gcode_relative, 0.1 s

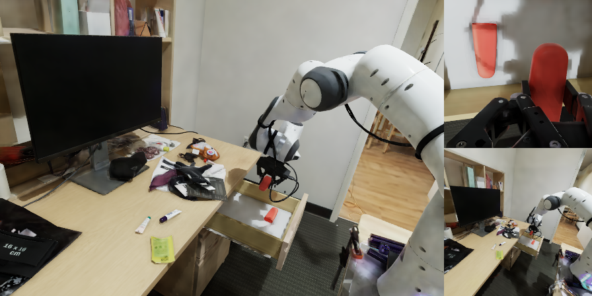R 527 -437 -49, 22 -12 -97, 97 12 21, 40. Camera 183 597 597, 45 -79 -42, -83 -54 12

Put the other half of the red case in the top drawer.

G91 G1 X1.3 Y0.3 Z-15.1 A0.0 B0.0 C0.0 S0.0
